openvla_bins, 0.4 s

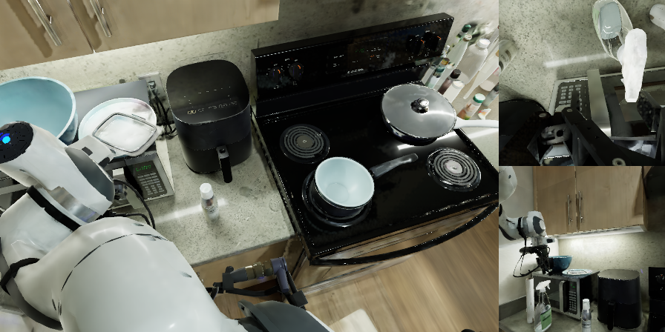R -342 83 750, -3 34 94, -99 10 -7, 60. Camera 1007, 0 -54 -84

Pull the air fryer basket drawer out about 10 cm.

158 108 142 131 121 128 174
